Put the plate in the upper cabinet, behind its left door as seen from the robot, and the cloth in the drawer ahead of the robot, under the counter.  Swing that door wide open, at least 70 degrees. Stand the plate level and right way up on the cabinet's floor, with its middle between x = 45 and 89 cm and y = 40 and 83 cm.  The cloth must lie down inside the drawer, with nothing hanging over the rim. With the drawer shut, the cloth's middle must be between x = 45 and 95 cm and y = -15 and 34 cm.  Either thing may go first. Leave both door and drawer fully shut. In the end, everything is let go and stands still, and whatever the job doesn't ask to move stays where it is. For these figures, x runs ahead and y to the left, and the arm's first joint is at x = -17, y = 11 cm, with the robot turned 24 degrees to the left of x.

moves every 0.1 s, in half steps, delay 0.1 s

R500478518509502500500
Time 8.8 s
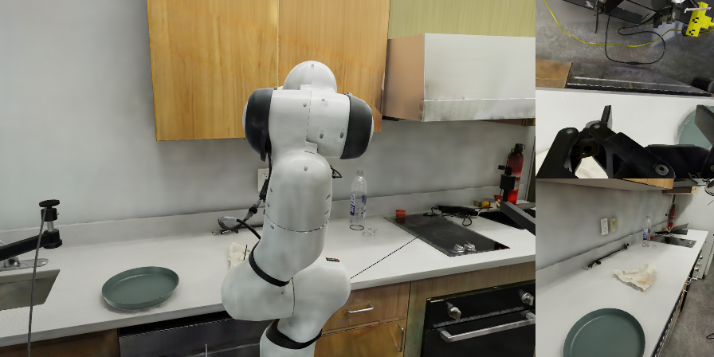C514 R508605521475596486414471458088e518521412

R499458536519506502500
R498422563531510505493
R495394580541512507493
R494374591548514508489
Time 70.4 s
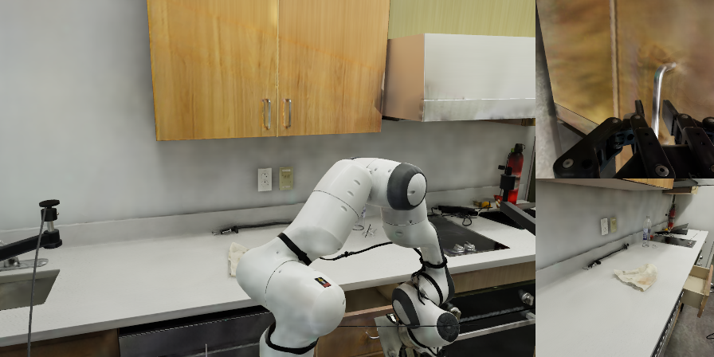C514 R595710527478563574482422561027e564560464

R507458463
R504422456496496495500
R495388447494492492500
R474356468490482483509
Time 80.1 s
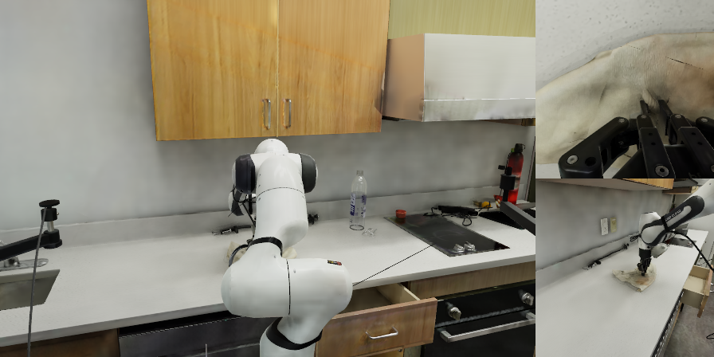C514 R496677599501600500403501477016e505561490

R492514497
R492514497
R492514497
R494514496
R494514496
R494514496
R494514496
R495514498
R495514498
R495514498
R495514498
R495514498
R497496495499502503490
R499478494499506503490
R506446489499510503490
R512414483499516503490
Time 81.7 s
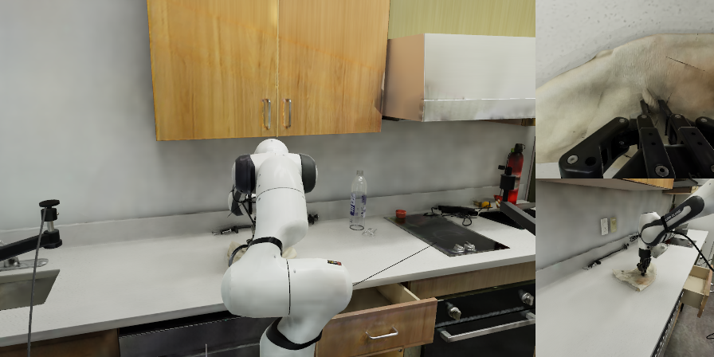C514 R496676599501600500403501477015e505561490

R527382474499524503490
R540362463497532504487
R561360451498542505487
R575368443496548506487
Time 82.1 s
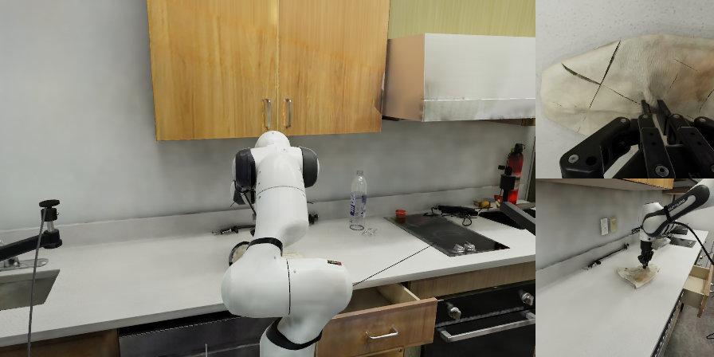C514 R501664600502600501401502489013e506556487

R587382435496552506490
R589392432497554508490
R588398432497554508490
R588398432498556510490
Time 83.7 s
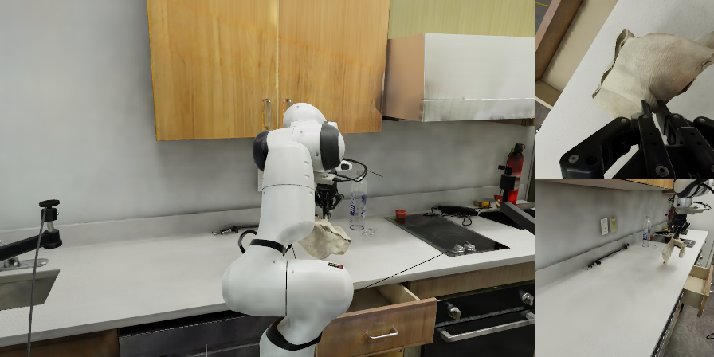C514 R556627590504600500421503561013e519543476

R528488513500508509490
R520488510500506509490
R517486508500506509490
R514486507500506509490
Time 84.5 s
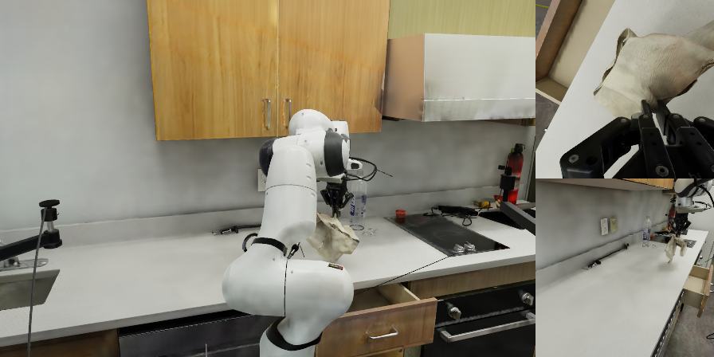C514 R565627592504600500424503565013e522548480

R503488501500502509490
R498488501500502509490
R496488500502502508490
R495488498502502508490
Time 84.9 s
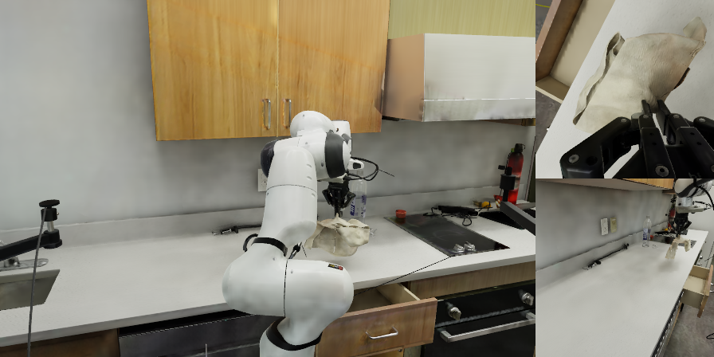C514 R566627593504600499425503566012e523549481

R496488495502502510490
R497490495502502508490
R498492496
R498494496
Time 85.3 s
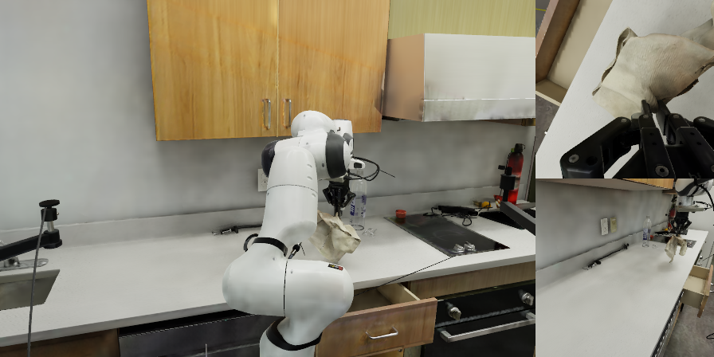C514 R566626593501600500426501567012e523550481

R495496498
R495498498
R495500498
R496498497
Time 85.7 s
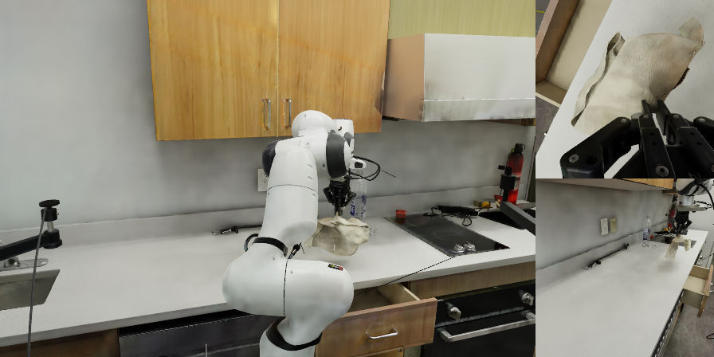C514 R566626593500600500426500567012e524550481

hold
hold
hold
hold
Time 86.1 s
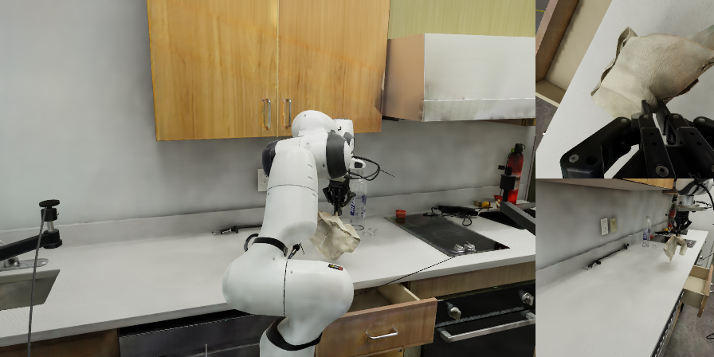C514 R566626593500600500425500567012e524550481

hold
hold
R498502496
R498504496
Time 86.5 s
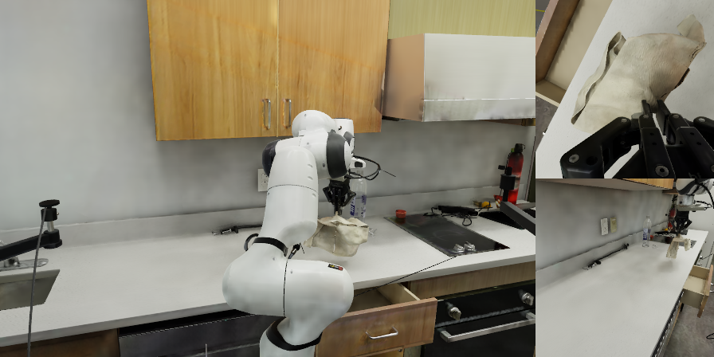C514 R566625593500600501425500567012e524549480

R499504498
R501502497
hold
hold
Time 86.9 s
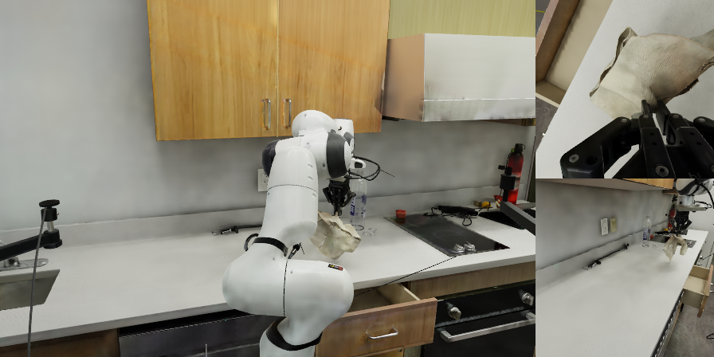C514 R566626593500600500425500567012e524549480

hold
hold
hold
hold
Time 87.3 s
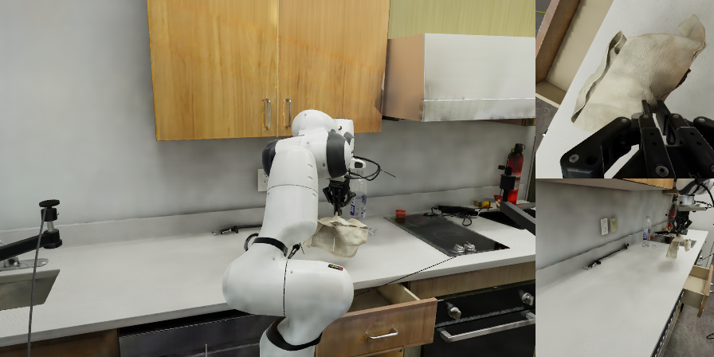C514 R566625592500600500425500567012e524549480

hold
hold
R511502481
R522504461
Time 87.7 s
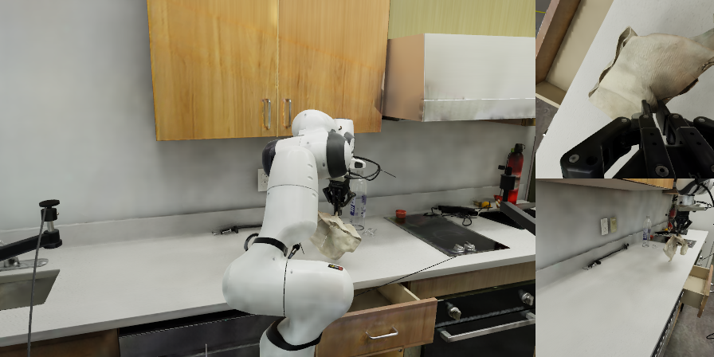C514 R566626592499600500425500567012e524549480

R536504439
R545504421
R536502435
R535502428
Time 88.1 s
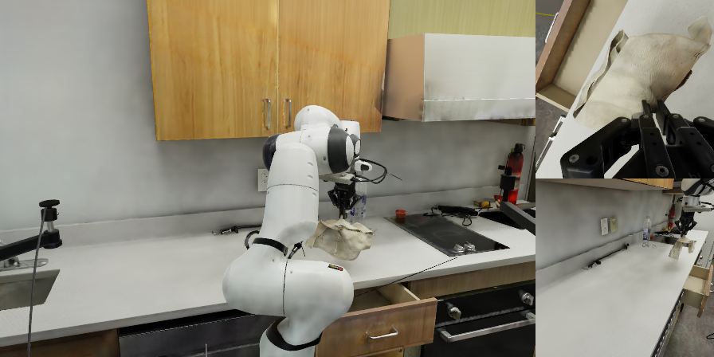C514 R570627585499600500426499567012e524544476

R535502424
R527502441
R533502434
R539502429
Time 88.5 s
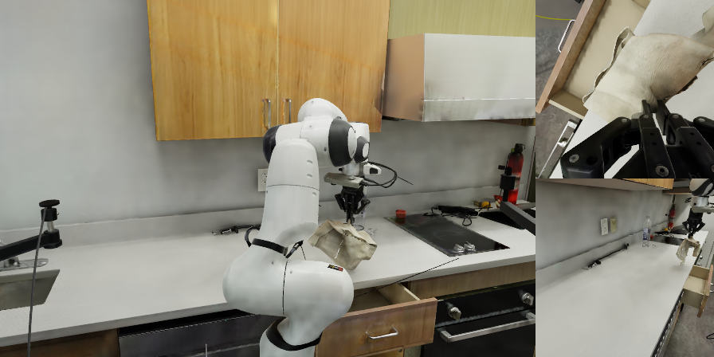C514 R575627576497600500426498567012e524539469

R535502442
R540504435
R544506429
R536504445499498494490
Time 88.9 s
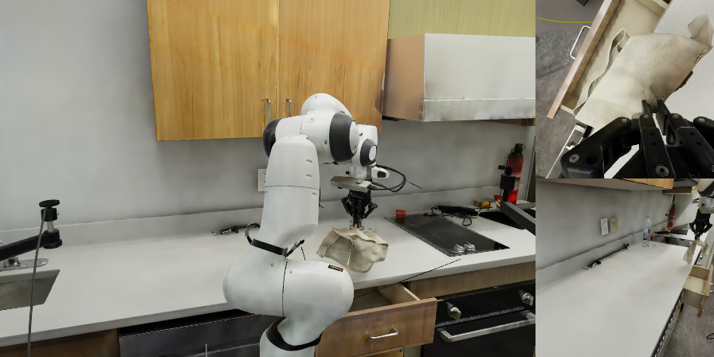C514 R579628566497600500426498567012e524535464

R536524445
R535540448502498495490
R530540461502498495490
R527556472501498493490
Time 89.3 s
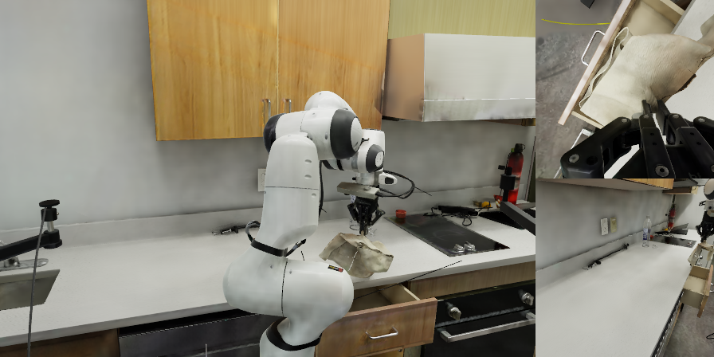C514 R583632558497600500425498567012e525532460

R519568484502500495490
R515560495
R514572502
R515582508
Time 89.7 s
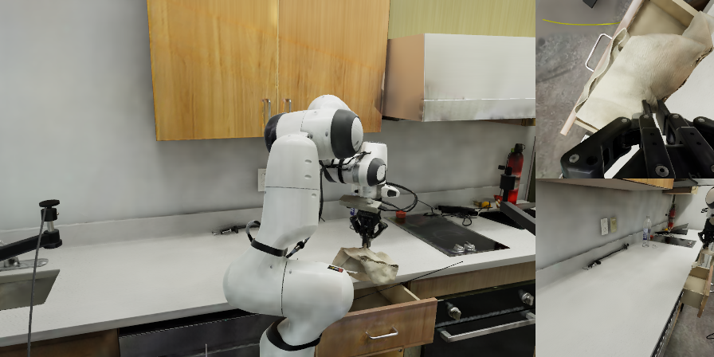C514 R584641554498600500425499566012e525532459

R516574515
R513584518
R514588520
R514576520
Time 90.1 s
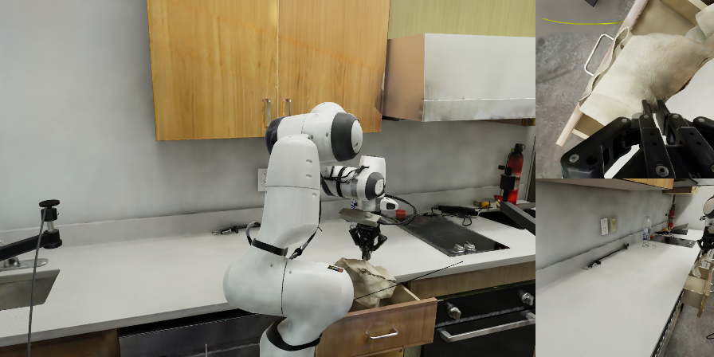C514 R584653553499600499425500566012e526535463

R516582519
R516586519
R516576519
R516582519
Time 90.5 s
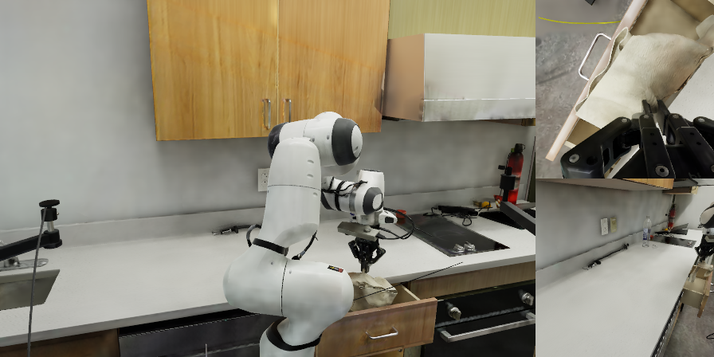C514 R584664553499600499425500566012e527538468

R517588518
R516568519
R517570517
R517572517
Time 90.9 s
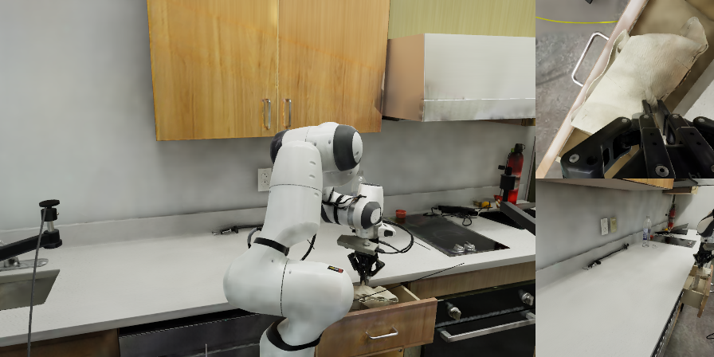C514 R584676552499600499425500566012e528543473

R518578516
R518586514
R518584514
R518578516
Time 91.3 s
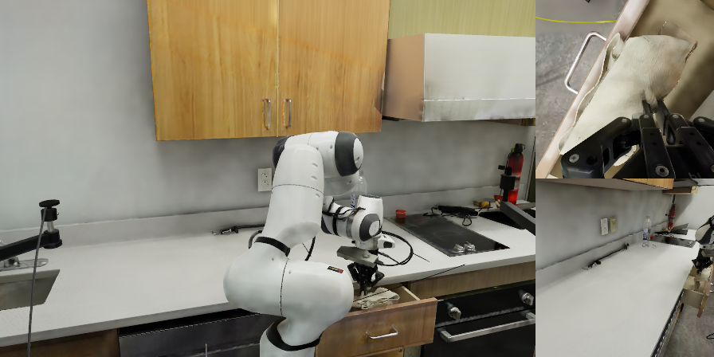C514 R584686552499600499425500566011e530547477

R519558517501500497524
R521542517502500499524
R519528517502490499524
R521518521504478498515
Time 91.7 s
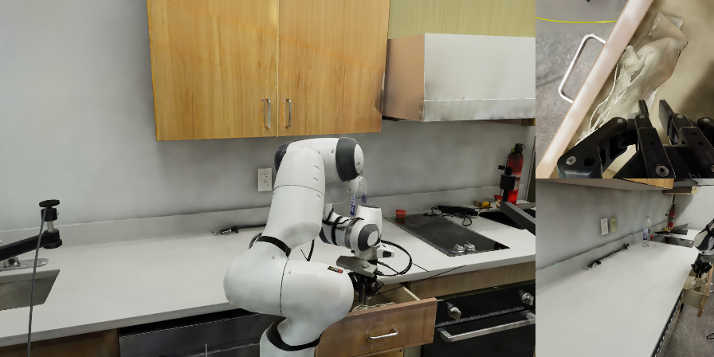C514 R584693551499600499425500566023e531551479

R521512521504466498507
R522510518504458498500
R523510516502454499500
R524510513501450497500
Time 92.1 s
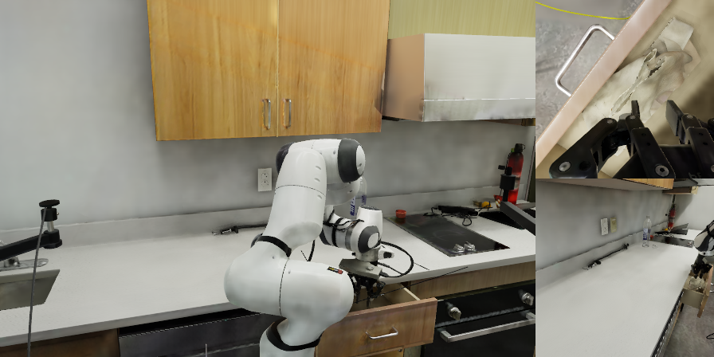C514 R583694551498600499415499553034e532551479

R524510513501448497500
R524510513503448496500
R523510511503448496500
R524510509502446495500
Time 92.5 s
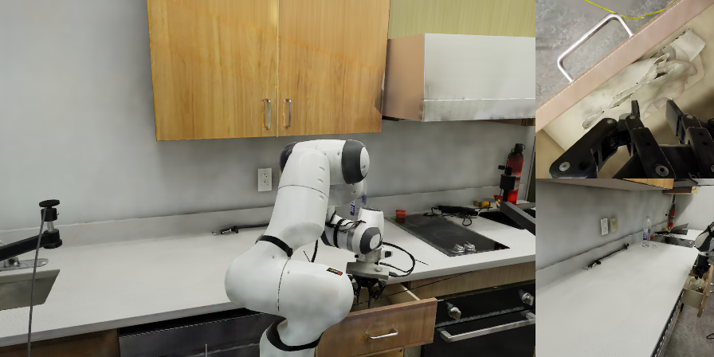C514 R584694550498600499404498529034e535551479

R523510507502448495500
R520510506500450496500
R518522505501458497500
R518534505501466497500
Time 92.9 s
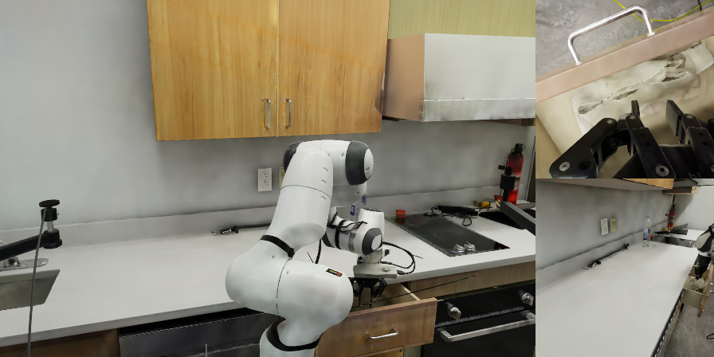C514 R584695550498600499400498504034e537552478

R519554507501478497500
R521570508500488496500
R520580510502494495500
R522584514502496495500
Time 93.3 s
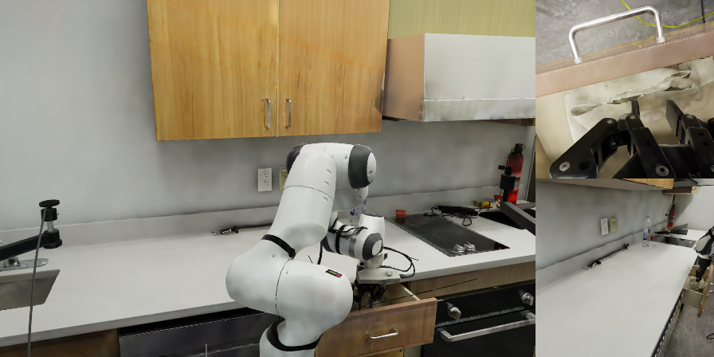C514 R584700549498600499400498493034e539554479

R522578518
R525572519
R525534521
R527502520
